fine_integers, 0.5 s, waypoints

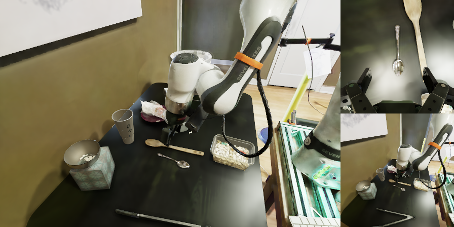R 531 112 151, 15 -3 -99, -15 -99 0, 88. Camera 341 560 637, 32 -74 -59, -93 -38 -3
53080,11233,15145,31094,-2388,2386,8825

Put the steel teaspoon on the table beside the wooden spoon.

52765,10966,15541,31156,-2304,2442,8900
